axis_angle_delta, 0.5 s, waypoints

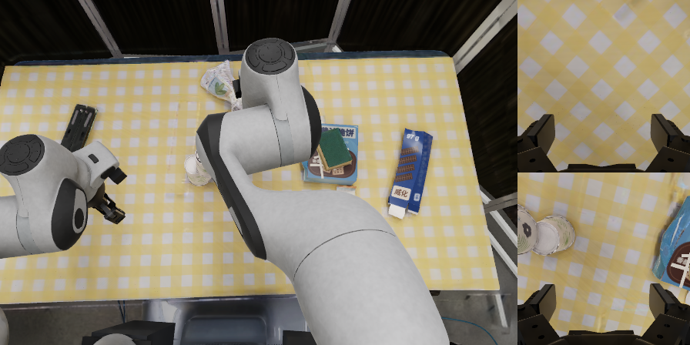R 510 -87 239, 0 0 -100, 33 -94 0, 76. L 369 263 173, 0 0 -100, -66 -76 0, 76. Camera 209 -91 1012, 29 2 -96, 6 -100 0

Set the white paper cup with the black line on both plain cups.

right position: 0.2 0.2 -0.2; rotation: -0.51 0.10 -0.85 0.6; gripper: 7.6
left rotation: 0.52 0.37 -0.77 0.1; gripper: 7.6
